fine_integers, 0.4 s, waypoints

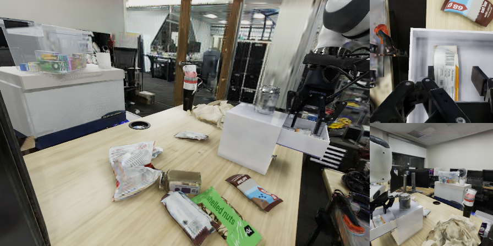R 261 -186 160, 5 37 -93, 100 -9 1, 53. Camera 367 389 334, 38 -84 -39, -88 -45 10
26120,-18607,15989,-21134,-19346,-4230,5300

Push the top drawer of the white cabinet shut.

25651,-18750,18911,-21270,-19187,-3947,5239
